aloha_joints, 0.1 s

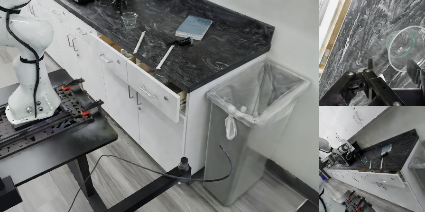R joints 45 26 -16 -108 10 145 83, 600 340 127, 22 9 -97, 84 49 24, 55. Camera -127 -1060 762, 43 63 -65, 82 -57 0
[0.785, 0.454, -0.282, -1.891, 0.167, 2.531, 1.447, 0.63]

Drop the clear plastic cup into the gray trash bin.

[0.766, 0.473, -0.265, -1.866, 0.214, 2.532, 1.416, 0.63]
